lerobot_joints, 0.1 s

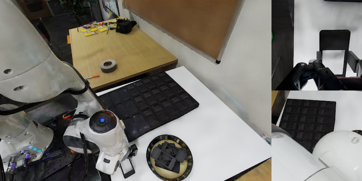R joints -43 27 0 -149 -6 177 57, 304 -282 59, 0 -1 -100, 99 -11 0, 51. Camera 304 -496 696, 31 63 -71, 85 -52 -10
{"j1.pos": -43.4, "j2.pos": 27.3, "j3.pos": -0.5, "j4.pos": -149.1, "j5.pos": -5.5, "j6.pos": 177.4, "j7.pos": 57.1, "grip.pos": 58}

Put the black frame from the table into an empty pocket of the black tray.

{"j1.pos": -44.1, "j2.pos": 25.3, "j3.pos": 0.0, "j4.pos": -149.9, "j5.pos": -5.6, "j6.pos": 175.9, "j7.pos": 56.9, "grip.pos": 40}
